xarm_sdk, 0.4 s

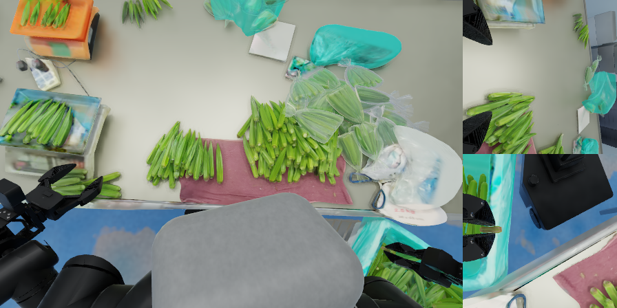R 48 -523 69, 17 30 -94, 90 -44 2, 10. L 274 445 211, 77 -31 -55, -37 -93 0, 92. Camera 153 11 862, 27 1 -96, 3 -100 0
right.set_servo_cartesian([48.0, -523.1, 68.7, 178.9, -20.4, 64.2])
right.set_gripper_position(89)
left.set_servo_cartesian([273.6, 445.3, 210.7, 179.6, -56.3, -21.4])
left.set_gripper_position(850)

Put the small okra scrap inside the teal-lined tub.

right.set_servo_cartesian([-7.7, -588.8, -2.6, 179.3, -21.8, 48.3])
right.set_gripper_position(0)
